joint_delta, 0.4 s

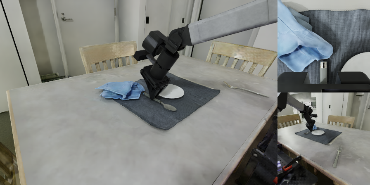R joints 14 144 121 -38 6 11, 545 130 19, 48 1 -88, 3 -100 0, 11. Camera 197 522 314, 66 -59 -47, -65 -76 5

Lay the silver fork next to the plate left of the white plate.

R499497498498500499521
